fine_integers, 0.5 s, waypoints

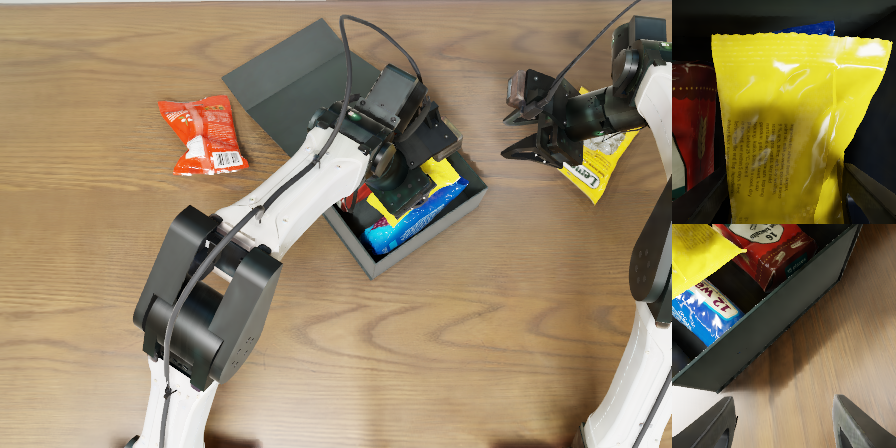R 450 -196 108, 11 70 -71, 99 -16 -1, 47. L 387 -55 83, 12 -40 -91, -81 -56 14, 49. Camera 37 30 917, 33 2 -94, 0 -100 -2
45038,-19603,10841,-19227,-16255,-7807,4667,38696,-5479,8266,24977,-12648,4273,4894

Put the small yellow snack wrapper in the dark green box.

45038,-19603,10840,-19220,-16263,-7809,4546,38376,-4955,6183,25281,-12578,3778,4614
